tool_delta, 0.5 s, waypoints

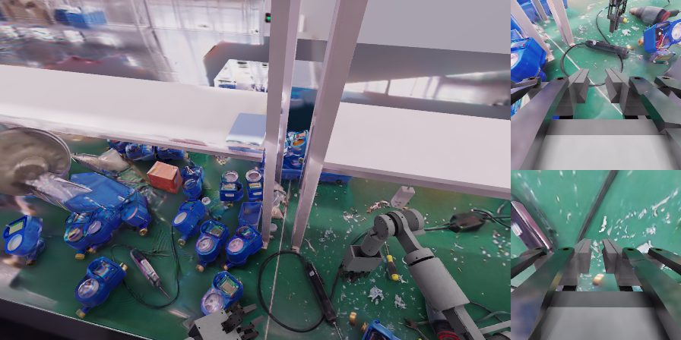R 341 894 345, 1 100 0, 100 -1 -3, 16. L 4 785 200, 61 65 46, 60 0 -80, 24. Base. Camera 954, 0 71 71, 100 -1 0

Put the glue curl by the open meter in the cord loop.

R507410484501500507497 L500500500500500500499
